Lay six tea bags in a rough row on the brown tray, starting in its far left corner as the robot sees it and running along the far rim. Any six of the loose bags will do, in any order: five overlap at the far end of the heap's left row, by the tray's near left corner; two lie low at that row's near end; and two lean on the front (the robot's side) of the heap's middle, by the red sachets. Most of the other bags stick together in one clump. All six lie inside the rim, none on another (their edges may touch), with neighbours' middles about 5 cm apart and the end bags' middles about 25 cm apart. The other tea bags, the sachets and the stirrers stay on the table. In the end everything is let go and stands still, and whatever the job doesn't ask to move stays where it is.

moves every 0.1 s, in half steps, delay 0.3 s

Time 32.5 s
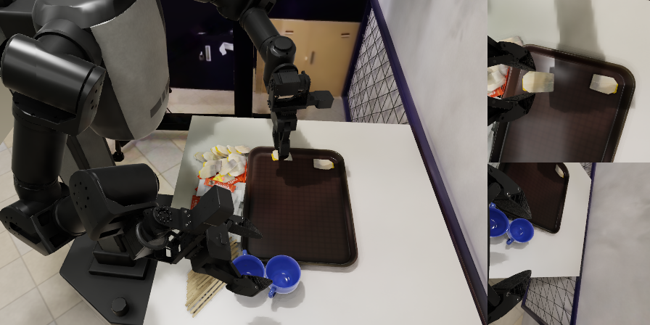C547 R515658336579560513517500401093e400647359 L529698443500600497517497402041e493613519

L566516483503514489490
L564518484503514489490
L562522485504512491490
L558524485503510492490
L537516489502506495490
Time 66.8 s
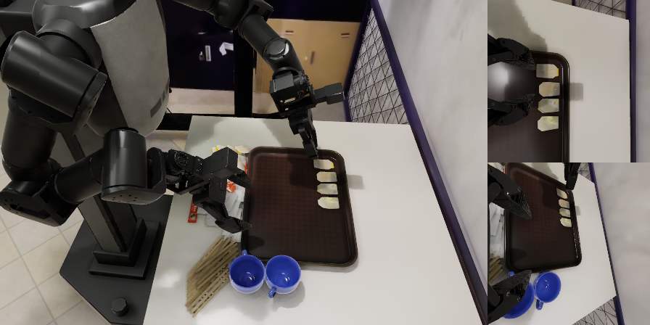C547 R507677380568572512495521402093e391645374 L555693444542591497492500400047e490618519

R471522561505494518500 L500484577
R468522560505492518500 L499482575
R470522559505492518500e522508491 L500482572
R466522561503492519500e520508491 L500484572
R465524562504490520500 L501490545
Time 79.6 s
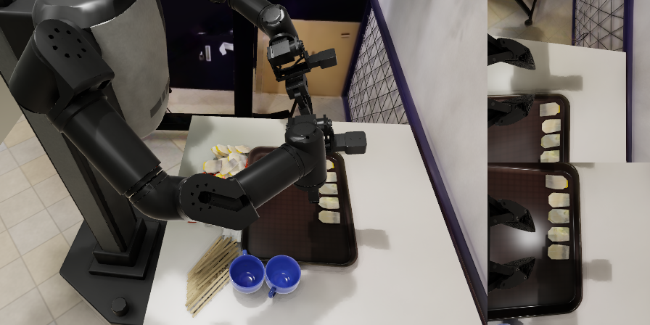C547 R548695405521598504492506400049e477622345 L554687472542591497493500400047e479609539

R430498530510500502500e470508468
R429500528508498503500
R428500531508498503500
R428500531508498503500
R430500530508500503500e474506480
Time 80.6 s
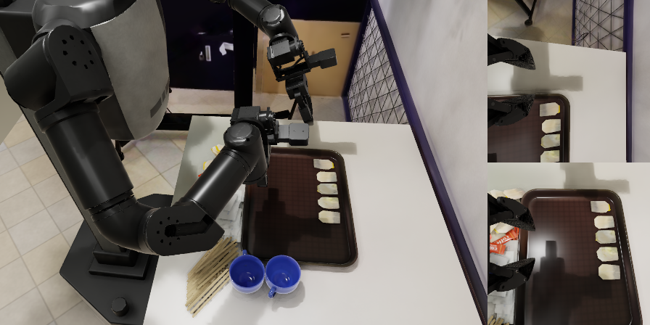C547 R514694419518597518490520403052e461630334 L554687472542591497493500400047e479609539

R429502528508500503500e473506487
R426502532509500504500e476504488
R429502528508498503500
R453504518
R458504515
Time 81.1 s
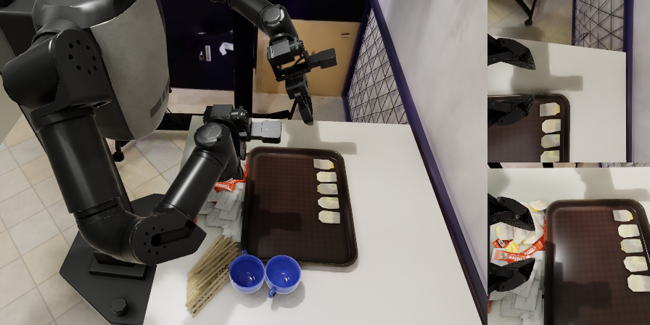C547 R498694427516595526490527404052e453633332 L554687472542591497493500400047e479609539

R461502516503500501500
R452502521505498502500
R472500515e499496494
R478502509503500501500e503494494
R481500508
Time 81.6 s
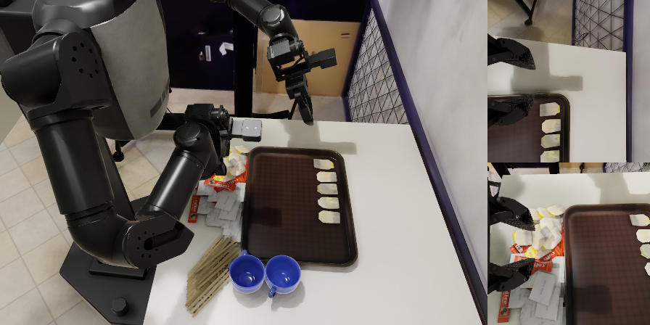C547 R486694432514595529490531405052e448635332 L554687472542591497493500400047e479609539

R477500508503500501500
R481500508
R485502506
R488500507
R486500507e507494496
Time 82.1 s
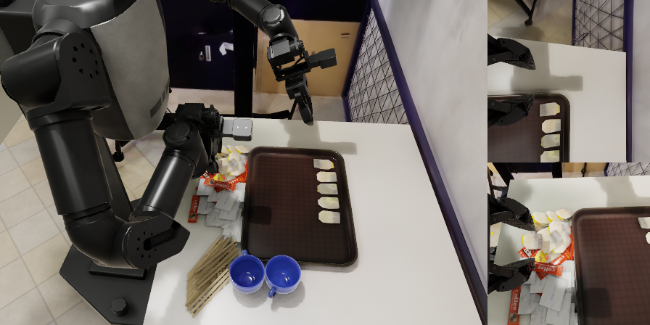C547 R481695434514594531489533406052e447635331 L554687472542591497493500400047e479609539

R486500507503498501500e509492495
R489500506
R494500501
hold
hold
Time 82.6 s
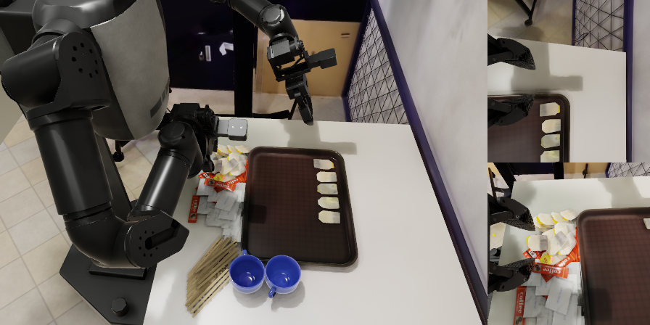C547 R478695435513594532489534406052e446635331 L554687472542591497493500400047e479609539

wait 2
R503520510500502496500
R506538520500504491500
R499538519501504493500
R497532515
R501528511
R503524510
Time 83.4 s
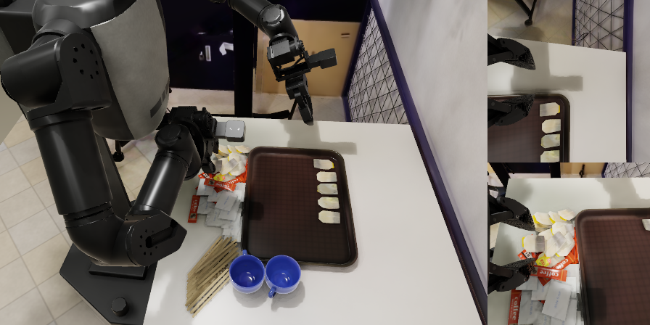C547 R479699438518593532489534407052e445637333 L554687472542591497493500400047e479609539

R505520509499500498500
R502516508
R501514506
R503512505
R503510505
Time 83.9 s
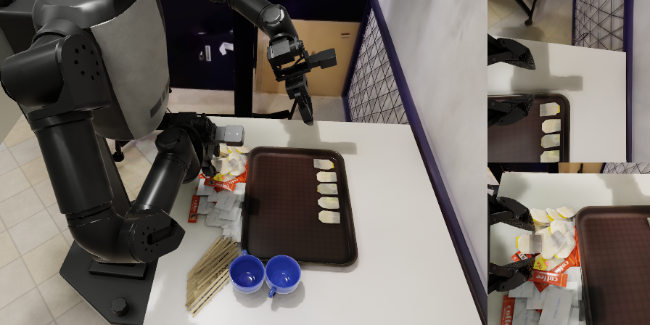C547 R479705440520593532489535407052e444639335 L554687472542591497493500400047e479609539

R501510506
R500510504
R501508502
R500506500
R500506500
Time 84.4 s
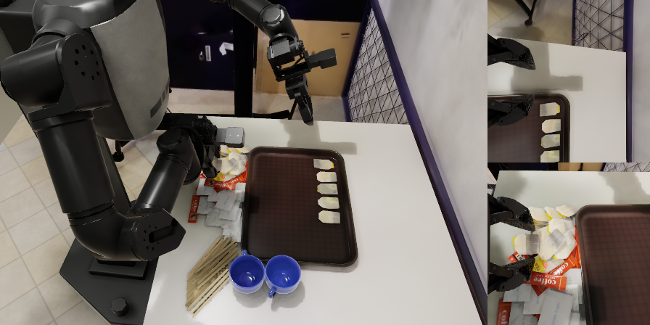C547 R480707441520593532489535407052e444640336 L554687472542591497493500400047e479609539

R500504500
R500504500
R500504500
R500504500
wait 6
R499504498500500500477
R499504498500500500477
R499504498500500500482
R497504499500500500492
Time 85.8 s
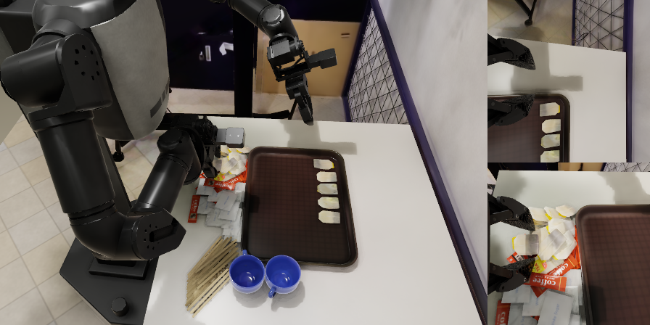C547 R480708441520592532489535407051e444640337 L554687472542591497493500400047e479609539

R499504498500500500492
R499502498500500500492
R498488492
R497472486
R517454480
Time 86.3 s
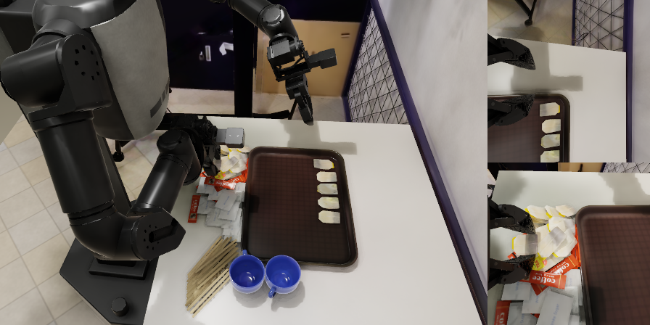C547 R480708441520592533490535407039e444640336 L554687472542591497493500400047e479609539

R538444478
R555444476
R558446476
R540466486
R520484494
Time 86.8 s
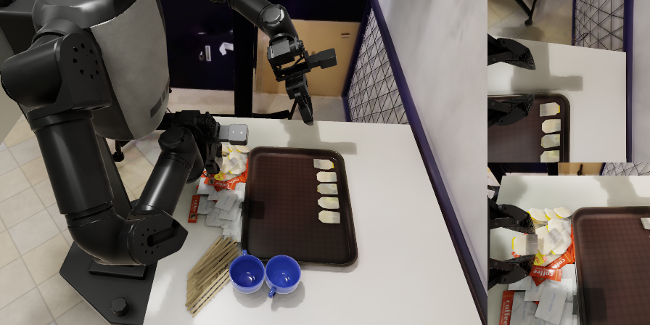C547 R482700437519593532489535407039e446637333 L554687472542591497493500400047e479609539

R500494500
R501494502
R501496502
R501496502
R501496502
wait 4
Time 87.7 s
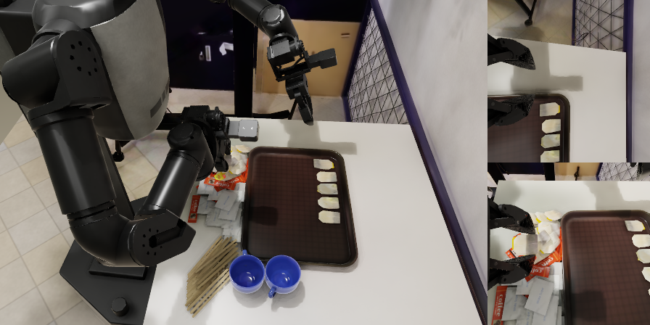C547 R488695435520592532489535407039e449634331 L554687472542591497493500400047e479609539

R523500483496500500490
R544502468493500499490
R563504456492502497490
R561504452491502500490
R562504454491502500490
R563504453492500497490
R562504454492500497490
R561504452490502498490
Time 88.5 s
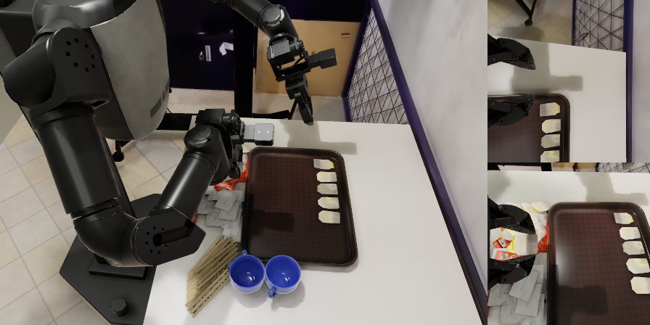C547 R499695427520594527490530405038e454630329 L554687472542591497493500400047e479609539

R560502455493502499490
R560504455493500499490
R562504451490500498490
R562502454490502498490
R559502458493502499490
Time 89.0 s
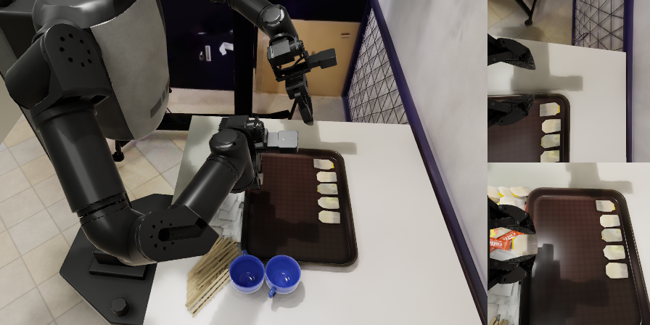C547 R513696416520596521491523403038e460625327 L554687472542591497493500400047e479609539

R559502458493500499490
R561502457493500499490
R560502459493500499490
R559504458492500497490
R558506460492500497490
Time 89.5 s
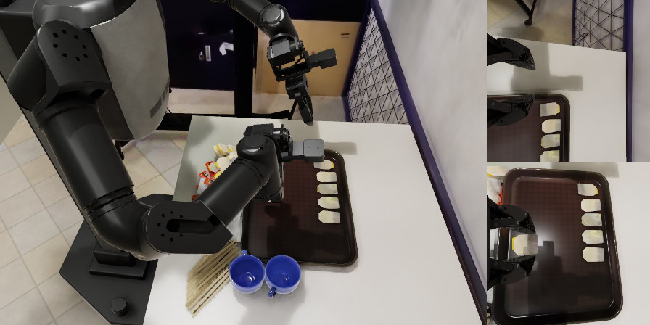C547 R525697406521597514491516402038e465620327 L554687472542591497493500400047e479609539

R558510460491500500490
R560510459491500500490
R563512460493502499490
R561514461493502499490
R559520466491500500490
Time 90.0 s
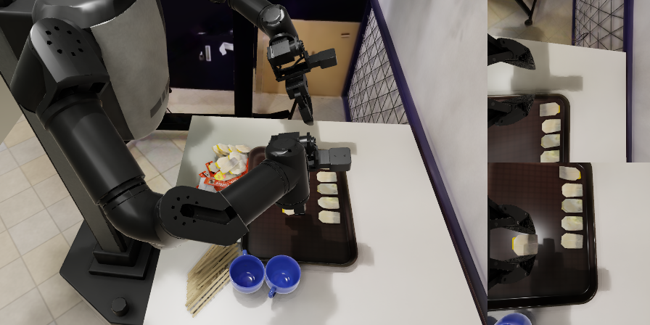C547 R541698395521597507493509401038e473615331 L554687472542591497493500400047e479609539

R555522471493500499490
R535516481
R527518486496502500490
R526522493
R525522496497500499490
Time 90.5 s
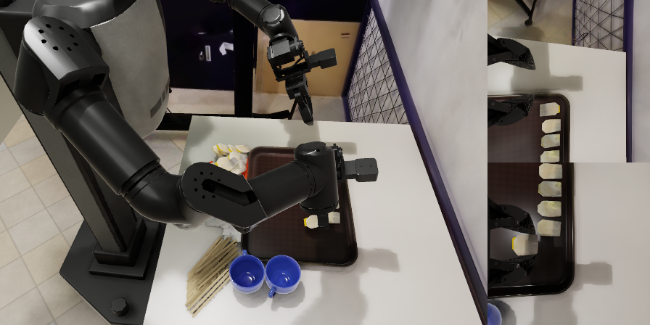C547 R555702387522598502493504400038e481612338 L554687472542591497493500400047e479609539

R521518493
R512512496
R510510497498500501490
R510512497
R509512500
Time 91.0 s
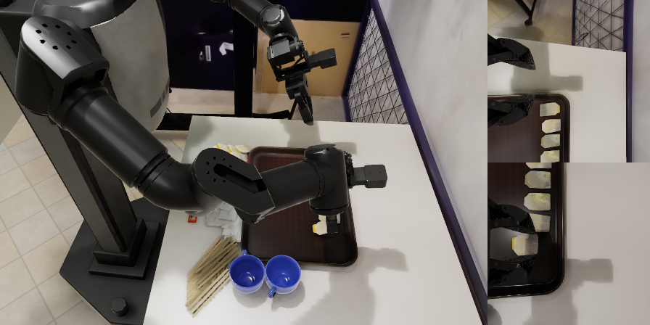C547 R561707386523597500493502400038e484611344 L554687472542591497493500400047e479609539

R506510499
R506510499
R507510501
R506510499497500499490
R504506498
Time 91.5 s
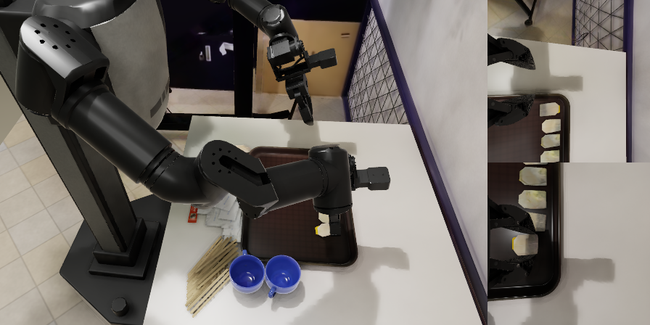C547 R563709386522597499493501400038e486611348 L554687472542591497493500400047e479609539

hold
hold
hold
hold
R499502498500500500514
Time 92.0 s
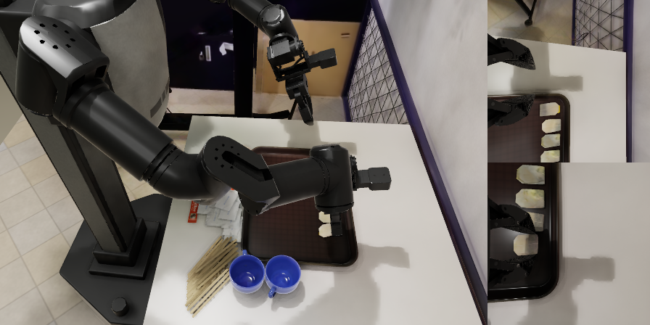C547 R564710386523597499493500400038e487611350 L554687472542591497493500400047e479609539

R499502498500500500510
R499502498501500502508
hold
hold
R500496504
R500498504
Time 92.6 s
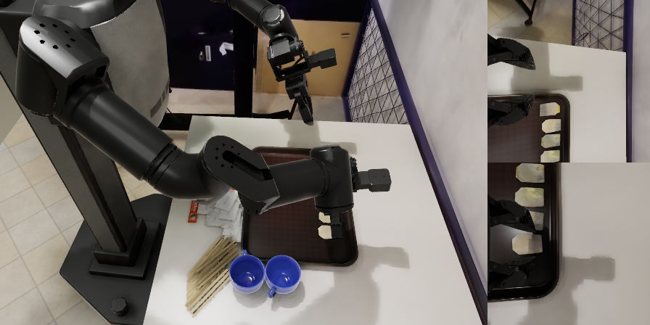C547 R564711385522597498493500400047e487611350 L554687472542591497493500400047e479609539

R495478503
R489460501
R482446500
R478442501
R472444503
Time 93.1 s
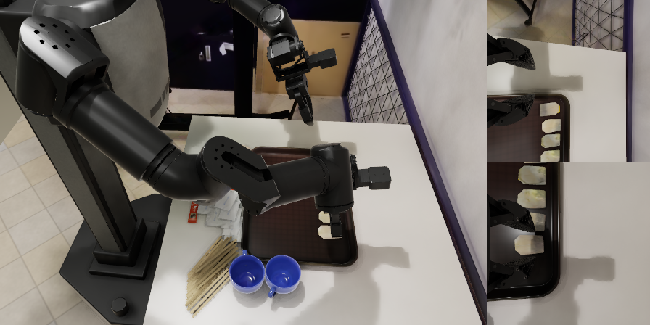C547 R563708386522598498493500400047e486610348 L554687472542591497493500400047e479609539

R470446502
R465448503
R463448504e475506466
R462450504e476506467
R462452504
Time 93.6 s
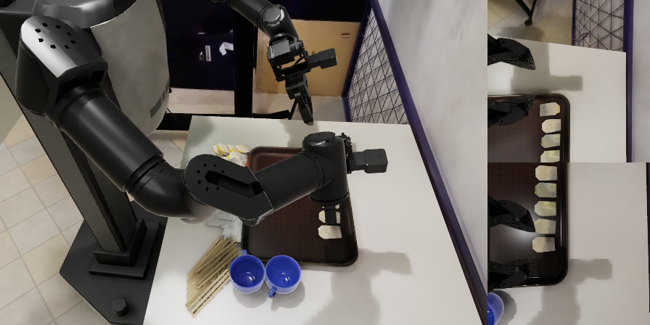C547 R557694386522598498493500400047e482609338 L554687472542591497493500400047e479609539

R462452502
R462454502
R478474501
R493494499e500488491
Re502490495
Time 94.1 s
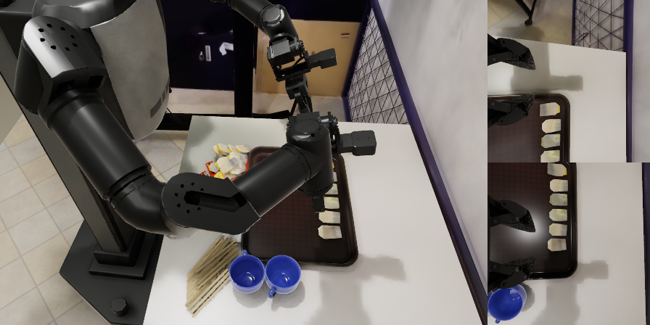C547 R548682387522598498493500400047e477609331 L554687472542591497493500400047e479609539

hold
hold
hold
hold
hold
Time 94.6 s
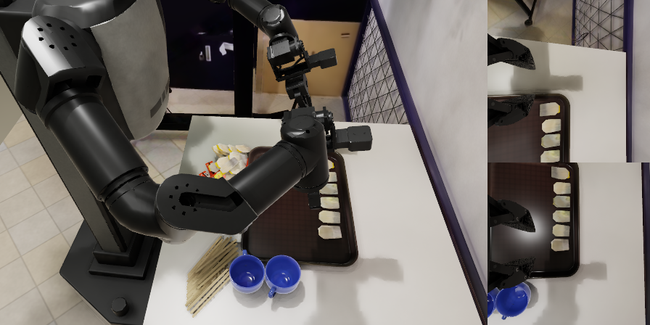C547 R545679387522598499493500400047e476607328 L554687472542591497493500400047e479609539

hold
hold
hold
hold
hold
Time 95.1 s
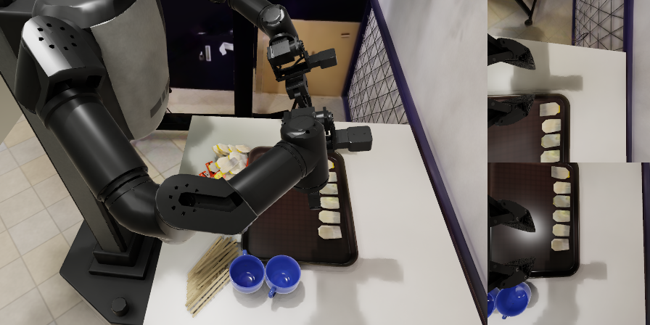C547 R545679387522598499493500400047e476607328 L554687472542591497493500400047e479609539

hold
hold
hold
hold
hold
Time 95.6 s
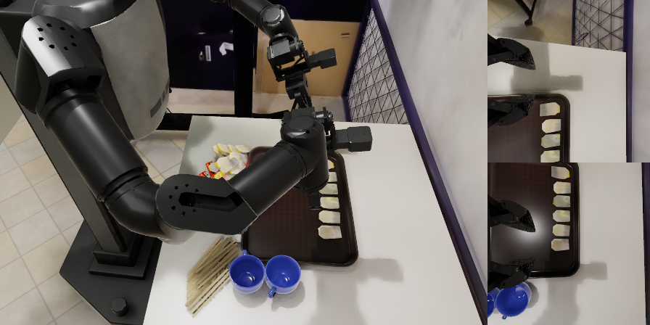C547 R545679387522598499493500400047e476607328 L554687472542591497493500400047e479609539

done
